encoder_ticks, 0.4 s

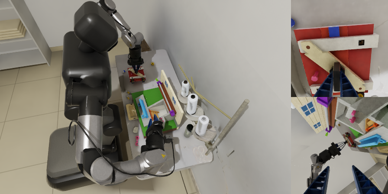R joints 11 -71 10 -97 32 -63 98, 266 -209 222, 23 93 -29, -53 -13 -84, 39. L joints -56 84 -82 -115 -105 -55 136, 272 322 84, -2 1 -100, 100 -9 -2, 10. Camera 115 -677 1085, 14 58 -80, 97 -23 0
2168,1240,2165,940,2411,1336,3163,39,1406,3005,1112,743,853,1423,3598,10

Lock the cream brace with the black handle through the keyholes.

2168,1240,2165,940,2411,1336,3163,39,1419,2981,1098,778,839,1444,3651,0
